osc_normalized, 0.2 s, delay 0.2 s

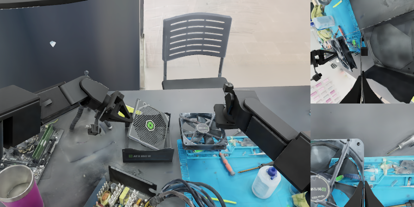R 582 -286 96, 28 3 -96, 1 -100 -2, 3. L 575 18 132, -12 -78 -62, 32 56 -77, 2. Camera 12 -26 761, 71 -4 -70, -2 -100 4

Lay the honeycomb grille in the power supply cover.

[0.000, 0.000, 0.000, 0.000, 0.000, 0.000, 1.00, -0.006, 0.010, -0.108, 0.050, 0.071, 0.048, 1.00]
